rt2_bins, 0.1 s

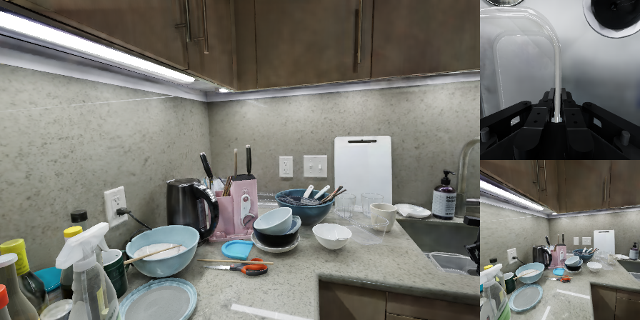R 285 -571 -65, 10 7 -99, -80 -59 -12, 6. Camera 181 471 441, 80 -58 -15, -59 -81 -4

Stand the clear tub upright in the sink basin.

0 128 128 125 128 128 128 255
